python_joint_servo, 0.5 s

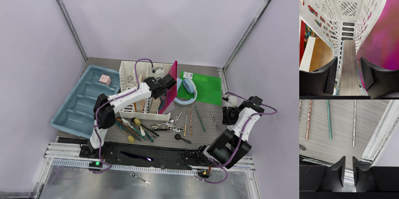R joints -40 73 60 -64 -20 -55, 199 -429 144, 39 13 -91, 30 -95 -1, 17. L joints -53 116 110 -57 -39 -49, 347 -17 192, 71 8 -70, 10 -99 -1, 52. Camera -185 -2 978, 51 2 -86, 7 -100 2
right.servo_j([-0.701, 1.274, 1.048, -1.115, -0.358, -0.953])
right.gripper.move(0.017)
left.servo_j([-0.930, 2.017, 1.911, -0.987, -0.677, -0.854])
left.gripper.move(0.052)

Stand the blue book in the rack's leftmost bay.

right.gripper.move(0.018)
left.servo_j([-0.918, 2.011, 1.806, -0.884, -0.660, -0.836])
